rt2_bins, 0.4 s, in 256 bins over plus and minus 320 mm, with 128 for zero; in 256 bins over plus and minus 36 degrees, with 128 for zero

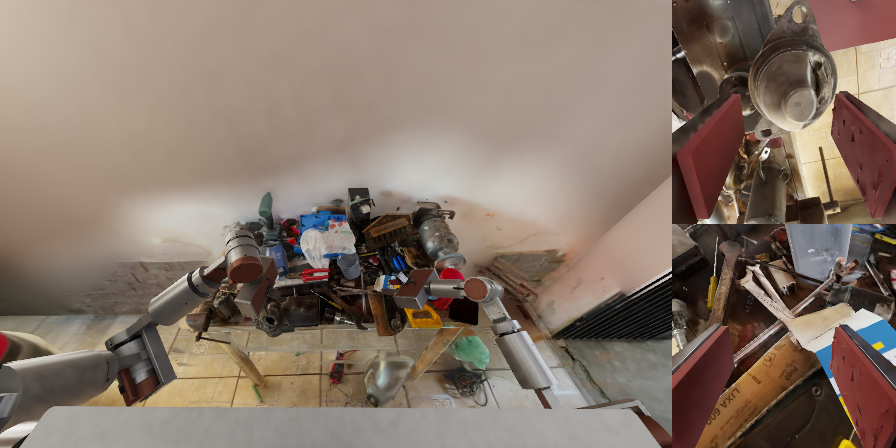R 519 -188 144, 43 61 -66, 77 -63 -8, 45. L 421 224 194, 0 -1 -100, -98 20 0, 41. Base. Camera 61 0 881, 73 1 -68, 0 -100 -1

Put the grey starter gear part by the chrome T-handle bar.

0 106 188 105 62 178 193 116 128 128 128 128 128 128 129 128 128 129
